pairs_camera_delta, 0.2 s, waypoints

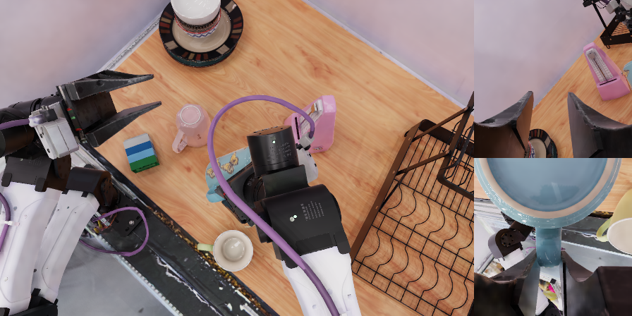R -19 63 557, -30 -7 95, 53 82 23, 17. L -134 -98 471, 97 -16 -16, 21 90 39, 36. Camera 763, 0 -25 -97

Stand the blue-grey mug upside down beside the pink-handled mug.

R: position x=+1 y=-17 z=+33 rotation rx=+5.0 ry=+14.7 rz=-3.9 grip=-17 | L: position x=-1 y=-1 z=+1 rotation rx=-0.9 ry=+0.1 rz=-0.1 grip=-1
